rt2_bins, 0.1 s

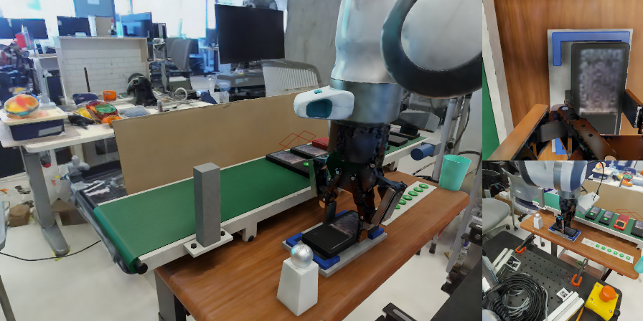R 484 54 30, -1 0 -100, -100 -3 1, 53. Camera 251 422 295, 75 -55 -37, -59 -81 2

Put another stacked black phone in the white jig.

0 128 128 128 128 128 128 153
